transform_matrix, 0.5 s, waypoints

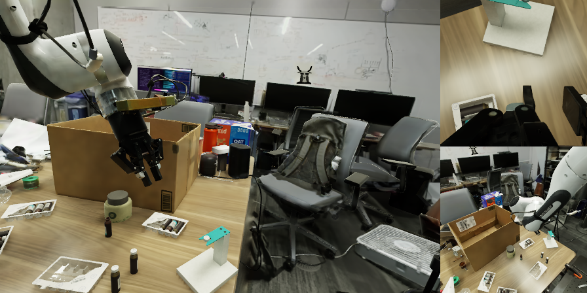R 476 -60 217, -9 -50 -86, -95 31 -8, 26. Camera 27 -302 449, 95 17 -27, 20 -97 9
matrix: -0.307 -0.947 -0.093 0.476 -0.807 0.311 -0.501 -0.060 0.504 -0.078 -0.860 0.217; gripper: 0.026

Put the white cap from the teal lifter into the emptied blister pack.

matrix: -0.509 -0.854 -0.107 0.451 -0.811 0.517 -0.273 -0.162 0.289 -0.053 -0.956 0.206; gripper: 0.027
